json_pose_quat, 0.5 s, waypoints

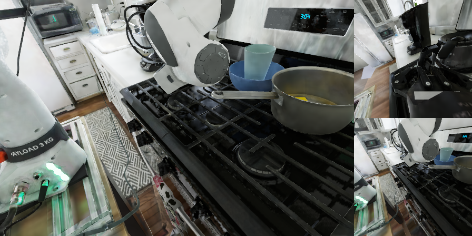R 441 66 136, 27 92 -30, 89 -36 -29, 24. Camera 152 -463 356, 36 70 -61, 83 -54 -13
{"arm": {"position": [0.441, 0.066, 0.136], "rotation": [0.424, -0.713, -0.375, -0.414], "gripper": 0.024}}

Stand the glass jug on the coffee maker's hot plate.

{"arm": {"position": [0.444, 0.065, 0.129], "rotation": [0.411, -0.699, -0.417, -0.412]}}
